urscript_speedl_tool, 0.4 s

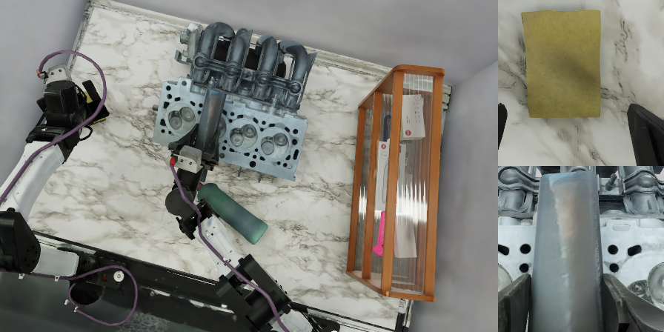R -107 881 207, 29 -10 95, 95 -6 -30, 50. L -459 984 295, -27 73 63, 93 1 38, 87. Camera 1072, 0 99 14, 100 0 0

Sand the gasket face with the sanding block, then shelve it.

speedl(in_tool([0.004, 0.146, -0.001, 0.00, -0.01, 0.01]), a=5) # right
rq_move(169) # right
speedl(in_tool([0.000, 0.000, 0.000, 0.00, 0.00, 0.00]), a=5) # left
rq_move(0) # left
